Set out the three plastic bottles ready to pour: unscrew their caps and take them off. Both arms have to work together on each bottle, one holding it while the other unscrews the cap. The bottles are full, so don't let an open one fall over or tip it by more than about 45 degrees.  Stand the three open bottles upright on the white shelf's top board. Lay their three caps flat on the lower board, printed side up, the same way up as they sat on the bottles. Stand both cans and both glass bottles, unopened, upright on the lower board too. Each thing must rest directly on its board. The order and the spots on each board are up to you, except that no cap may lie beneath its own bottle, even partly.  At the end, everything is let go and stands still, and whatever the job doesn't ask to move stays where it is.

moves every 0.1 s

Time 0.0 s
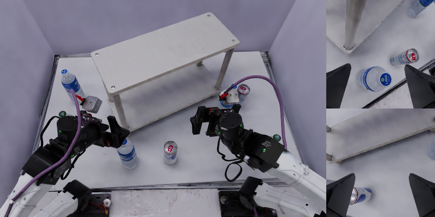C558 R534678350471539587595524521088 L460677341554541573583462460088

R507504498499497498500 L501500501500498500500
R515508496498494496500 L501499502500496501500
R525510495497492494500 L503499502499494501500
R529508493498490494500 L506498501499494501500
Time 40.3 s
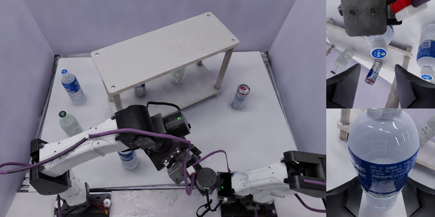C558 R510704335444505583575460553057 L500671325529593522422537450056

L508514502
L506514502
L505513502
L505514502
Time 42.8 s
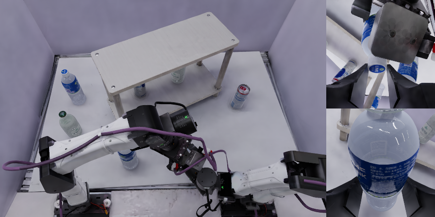C558 R510703335444505583575461553057 L503677326530593522462533414028

L501500499474421480490
L501500499473420481490
L502501498473419481490
L502501498472419481490
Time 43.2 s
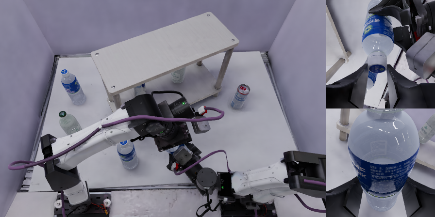C558 R510703335444505583575461553057 L502677327531592522536510407028

L502501498472419482490
L502501499472420482490
L503501499473420481490
R498498500 L502497498480440486490
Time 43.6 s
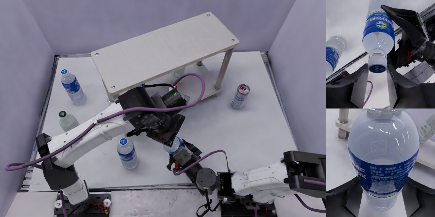C558 R510704335445506583575459553057 L501677326531593522588481456028

R498498500 L501492497487462491490
R499498500 L498483495493480496490
L494476493496489498490
L494478494498493499490
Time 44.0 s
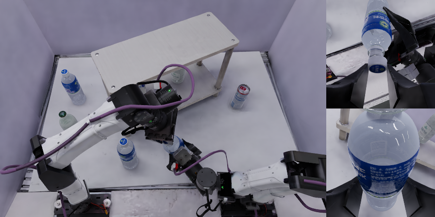C558 R510704335444505583575460553057 L501671326533592523593472478028

L494490496498496501490
L494502497497497504490
L496503498497498503490
L497503499498498503490
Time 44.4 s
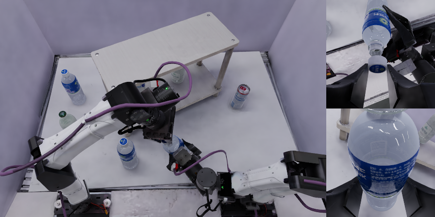C558 R510704335444505583575460553057 L500670325532592523594472480028

L498502499498498502490
L499502499
hold
hold
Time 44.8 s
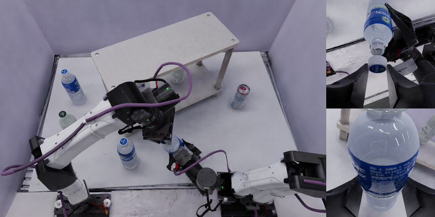C558 R510704335444505583575460553057 L500670325531593522594473481028

hold
hold
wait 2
R501498502500500499490 L497495501501500500490
R502496505499499497490 L493491501502500501490
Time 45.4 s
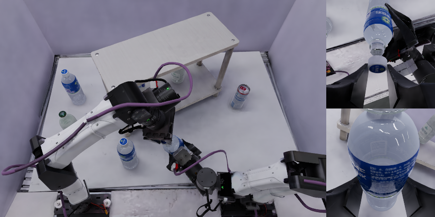C558 R510704335444505583575460553057 L500670325530593522595473482028

R504488509498498497490 L487491506505499501490
R506481513498498498490 L482495509506498501490
R505470517497498499490 L479502516509496502490
R503464518496497500490 L475505520511495501490
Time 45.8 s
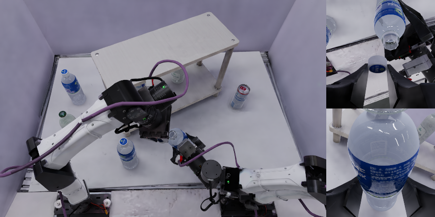C558 R513698340444506583575461553057 L496669326529592525595474484028

R499472513496496499490 L482503518511496500490
R501472512496496500490 L490505520511496500490
R501473512495495500490 L496509521511496500490
R503466515495495501490 L497515523511495501490
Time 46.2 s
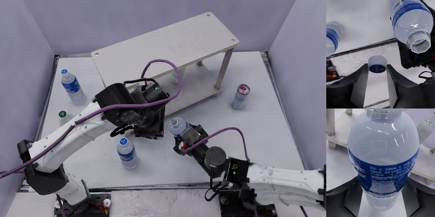C558 R515690346444509582575463555057 L493671330527591532596477486028

R506455518496497505490 L499518524512493501490
R505449517496497507490 L502517525513492500490
R505449515496496507490 L504518525514491499490
R501462509497496505490 L504512520511493498490
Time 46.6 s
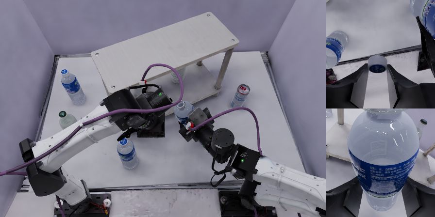C558 R519680352445509583577467555057 L493678334522589539598481490028

R503463508497496505490 L503513519512493499490
R505461510497496505490 L502514518512493499490
R507452513497496506490 L500521518513492501490
R506455511499498507490 L500515515511494500490
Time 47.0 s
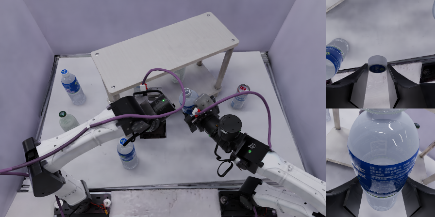C558 R522672357444511582577471556057 L493684338518587546598483494028

R504455509499497507490 L499514515511494500490
R504459509497496506490 L498515517512494500490
R508457513495496505490 L495521517513493502490
R507462510497497505490 L496515513511495502490
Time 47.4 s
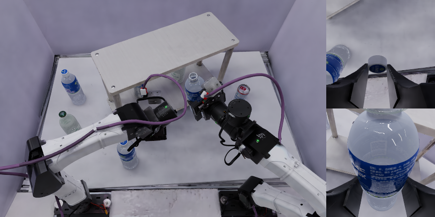C558 R526660363445511583580476556057 L492692341512584552599487498028

R507458508498497506490 L495512516511495501490
R506458507498496506490 L494512519511495502490
R508454510497495506490 L491519521511494504490
R508459508499497506490 L492514517509495503490
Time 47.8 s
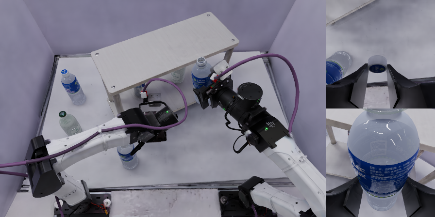C558 R529653367445512582580480557057 L492696343509582557599489500028

R508458507500496506490 L492514519509495503490
R507459508499495506490 L490516521509494504490
R509454513498495506490 L487521524509494506490
R508460510499497506490 L488518520507495506490
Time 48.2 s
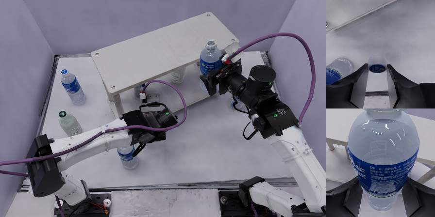C558 R535641373445512583581484556057 L490701348504579561600492504028

R508460509500497506490 L489517521507496505490
R507461509500495507490 L489515522506496505490
R509457515499495507490 L487517524506496506490
R509463513500497506490 L488515520505497507490
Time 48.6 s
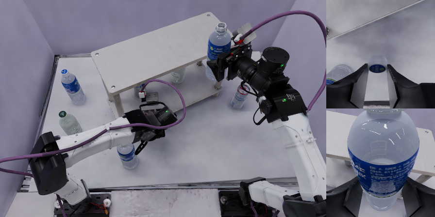C558 R540632380445510583582488556057 L489704352501577563599493508028

R508465515500497506490 L488514519505498507490
R506468517499496506490 L488512520505499506490
R507465524499495507490 L487513523505499506490
R507471519500497506490 L487512519505499506490
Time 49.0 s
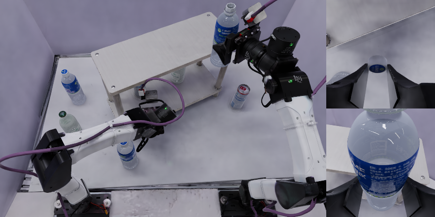C558 R544625388445509583583492556057 L487707357498576565599495509028

R506476521499498506490 L488511520504499506490
R503478522498497506490 L489511522504499506490
R501476525499496506490 L488510524503499506490
R502478532500497506490 L488509527503499505490
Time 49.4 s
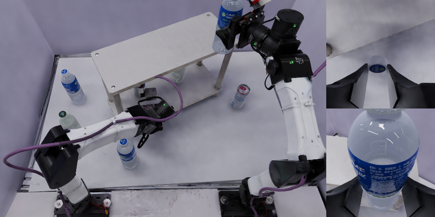C558 R547621399445509583583497556057 L485710362494576565599498511028

R503483534499499505490 L490505528503500504490
R500485525499498505490 L494502525503501503490
R494487526500498504490 L496500525503501502490
R490488525500498504490 L499499525503502501490
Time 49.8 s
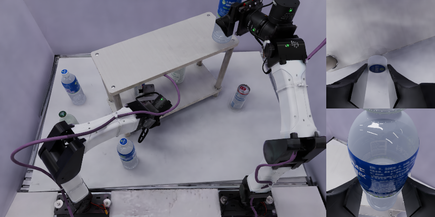C558 R548621410445509583584500555057 L482712368491576565599501512028

R490485520502498503490 L500498522503502500490
R488493516502499503490 L500499521503502500490
R485501508502498502490 L500500519503502500490
R484500504502498502490 L501500518503501500490
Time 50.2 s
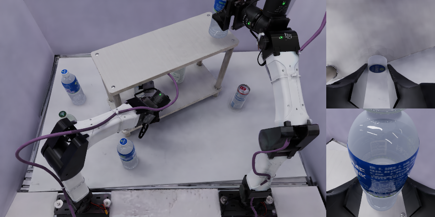C558 R545623417444510582583501556057 L482713373491576565599501512028

R487503503503498502490 L501502515503501500490
R493505502503500502490 L501503512503501500490
R497505501503500502490 L501503509503501500490
R498498496504501503490 L500503508
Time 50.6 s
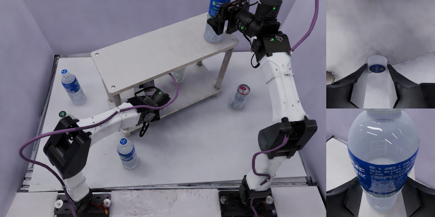C558 R543630421443511582582502557057 L482714375492575566599501512028

R498487490505500503490 L499504507
R498489488503500502490 L498505506
R498492488 L497506505
R498495488 L497507504
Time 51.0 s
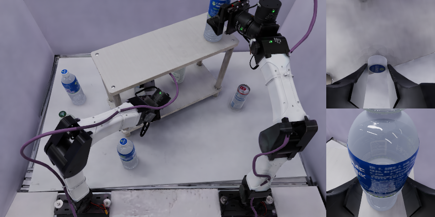C558 R543630421443508582582501557057 L483714376492575566599500512028

R498498488 L496508503
R498498488 L495509502
R498497489 L495509502
R498497490 L494509501
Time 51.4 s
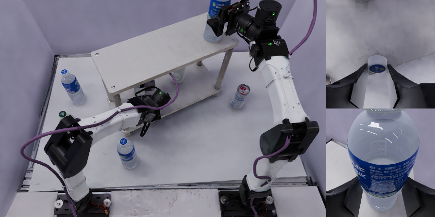C558 R543630420443506582582499557057 L484715376493574567599499512028

R498498490 L494508501
R498498490 L494508501
R498498490 L494508501
R498498490 L494506501
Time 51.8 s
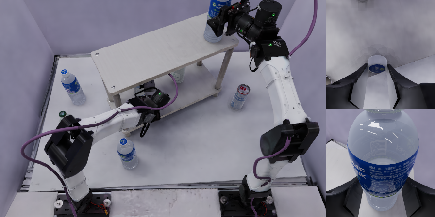C558 R543630420443506582582500557057 L483716376492574567599500512028

R498498492 L496504501
R498498493
R499498496
R500498498
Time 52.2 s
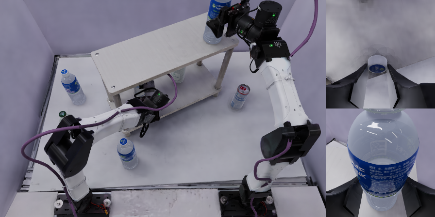C558 R543630418443507582582502557057 L482717377492574567599501511028

R500498499
R500498500
hold
R501498500
hold
R500498500
hold
R500498500
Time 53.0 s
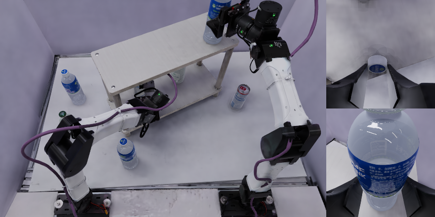C558 R543630418443508582582502557057 L482717377492574567599501511028

hold
hold
R501498500500500500528 L500500499500500500516
R500498500501500500528 L500500499500500500516
R500498500501500500527 L500499499500500499515
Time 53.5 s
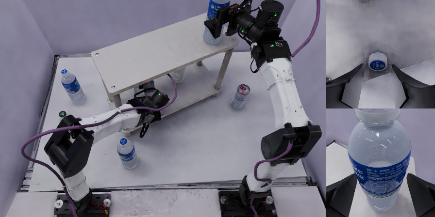C558 R543626417443504582582500557082 L482717377491574567599501511042

R500506502
R500519507494500500500
R500526510492500499500 L501498500
R499526510492500499500 L501498500
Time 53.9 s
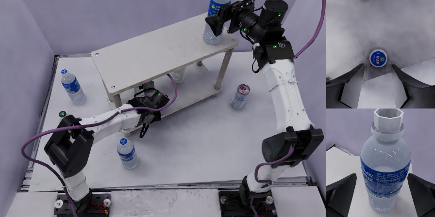C558 R543622415443500582582498557084 L482717376491574567599501511043

R500526509492500499500 L501498500
R500523508492500499500 L502498500
R500516505494500500500 L502497501
R500508501 L502497501
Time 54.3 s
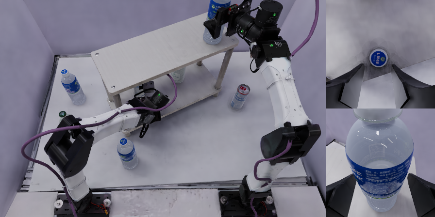C558 R543629418443507582582502557084 L482717376491574567599502511043

L502497501
R500497498 L502497501
R500497499 L502497501
R501497499 L502498501
R500497499 L501498501
R500497499 L501498500
R501497499 L501498500
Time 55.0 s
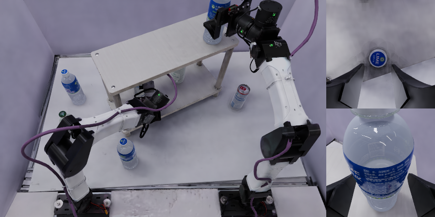C558 R543630418443507582582503557084 L482717377492574567599501511043

R500497499
R500497499
R501497499
R501497499
R504497494 L499495491499499501500
R506496489 L498490482
R510496482 L499485469499498502500
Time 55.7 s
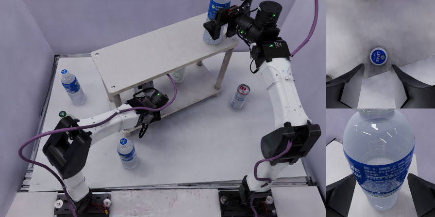C558 R543630418443508582582503557084 L482716376492574567599500512043

R514493476 L499482460499498503500
R516491474 L499482454501499505500
R515490473502498500500 L496483454503499508500
R511494478 L491487462503499509500
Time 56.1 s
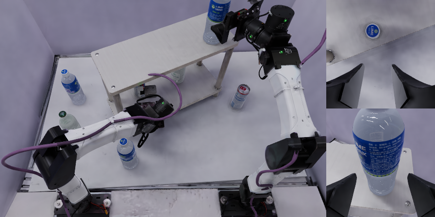C558 R548627410444506583583502556084 L486707363496572569600497509043

R511500480501498499500 L489483467506501510500
R512506482 L487478472508504511500
R515508481500500499500 L489473473511506512500
R517512485500502498500 L482468478511508511500
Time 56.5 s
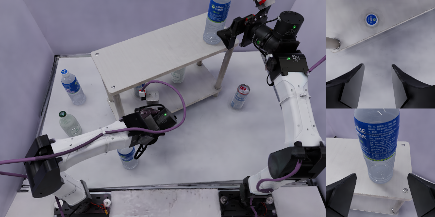C558 R553629405445507583583503555084 L487698353500566575600498502043

R516516489501503498500 L472467486510508511500
R515519493501504497500 L465469493509507512500
R515523497501505497500 L460471498508507512500
R516525499501506497500 L458476501507507512500
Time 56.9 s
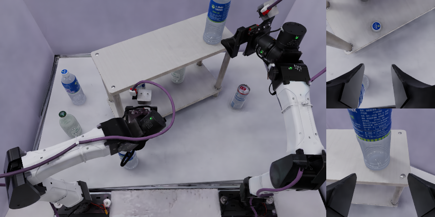C558 R556634402447509585585504552084 L482686350506559580600497495043

R516524500502507497500 L457481503505507513500
R518524500503508497500 L456484505505507511500
R519523500504509497500 L458487505504509510500
R519521500504510497500 L462493504503509509500
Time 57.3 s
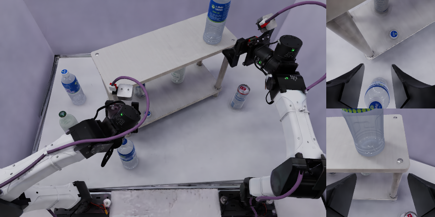C558 R560644401452512587588505548084 L467677351507553584600501491043

R519521500504510497500 L464495504504510507500
R520521500504511497500 L466498505504511506500
R520522500504511497500 L467502506504510505500
R522526500503513497500 L468504507504510504500
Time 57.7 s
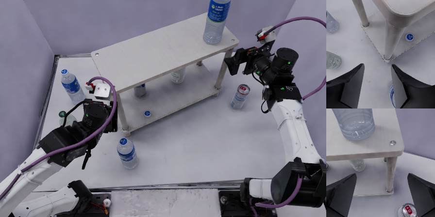C558 R564653399459513590591505541084 L452674352509548587599503488043

R522528499503514497500 L470507508505510503500
R520521500503512497500 L482510508503510503500
R521523500503513497500 L484511508503510502500
R522525500504514498500 L485510510504511501500
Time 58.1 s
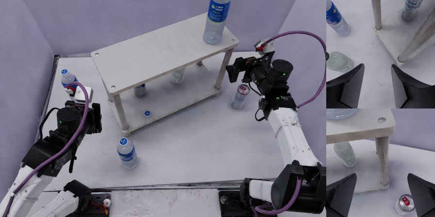C558 R568663398468514594595504532084 L439674353509542590599503489043

R519521499503511498500 L491511509502510501500
R520525499503512498500 L487510509503509501500
R521523499503513498500 L490508510505511500500
R518518499503511498500 L494508509504510500500
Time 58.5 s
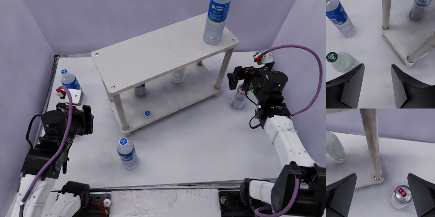C558 R572675396478516596598503522084 L429678354509540591599503489043

R519523498502512499500 L487508510504508500500
R521523498504513499500 L489507511506511500500
R523534495502514499500 L478512512506509500500
R524539494501514499500 L472514512507507501500
